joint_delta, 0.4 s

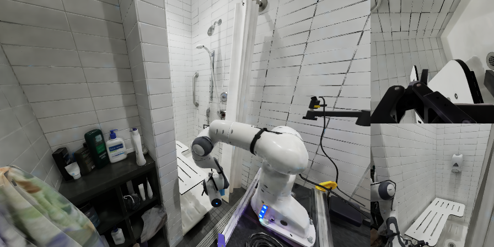R joints 9 86 -10 -106 -130 109 108, 461 -222 -279, 62 -72 -31, -18 26 -95, 76. Camera -9 530 575, 67 -67 -33, -71 -70 -4

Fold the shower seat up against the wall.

R491541495542466483513499
